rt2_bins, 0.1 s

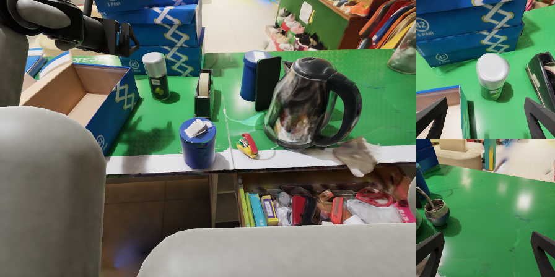R 444 -554 239, 88 38 -30, 39 -92 -2, 89. L 592 265 227, 80 -28 -53, -32 -95 1, 79. Base. Camera 63 63 445, 67 -2 -74, -3 -100 0

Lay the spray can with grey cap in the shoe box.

0 128 128 128 128 128 128 2 128 128 128 128 128 128 28 132 127 127
